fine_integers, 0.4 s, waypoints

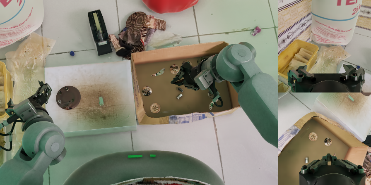R 447 -94 144, 8 45 -89, 70 61 37, 8. L 385 369 230, 60 43 -67, 59 -81 0, 96. Camera 114 15 1253, 26 1 -97, 2 -100 0
44682,-9425,14438,-11408,-27256,-7001,768,38452,36937,22985,-25371,-8241,-11207,9600

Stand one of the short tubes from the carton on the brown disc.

43186,947,16614,-6298,-30858,-8763,0,38454,36937,22989,-25381,-8228,-11204,9648
